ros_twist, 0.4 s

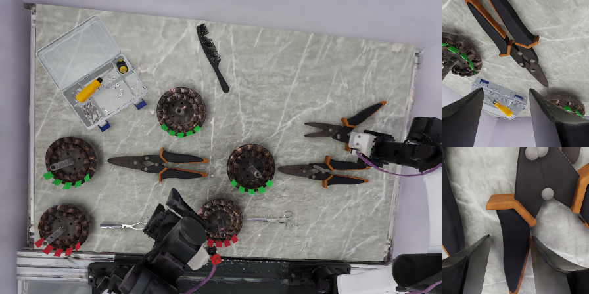R 410 -410 18, 3 34 -94, 99 -12 -1, 45. L 273 160 170, 23 -11 -97, -77 59 -25, 52. Camera 477 96 804, -10 -8 -99, 5 -100 8

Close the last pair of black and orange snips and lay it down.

right_twist: {linear: {x: 0.017, y: 0.053, z: 0.089}, angular: {x: 0.01, y: 0.02, z: 0.06}}
right_gripper: {position: 0.047}
left_twist: {linear: {x: 0.000, y: 0.000, z: 0.000}, angular: {x: 0.00, y: 0.00, z: 0.00}}
left_gripper: {position: 0.052}
